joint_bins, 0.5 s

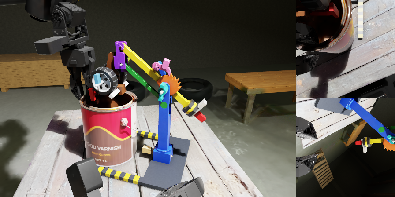R joints 115 -119 -70 -67 -25 -46 -21, 567 -283 133, 80 59 -12, 48 -51 71, 33. L joints 79 146 81 -137 25 75 -60, 342 64 176, 6 -3 -100, -89 46 -6, 22. Camera 424 -588 467, 16 90 -41, 99 -17 0

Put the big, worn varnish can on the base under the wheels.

128 128 128 128 128 128 128 94 112 119 150 106 140 143 116 59
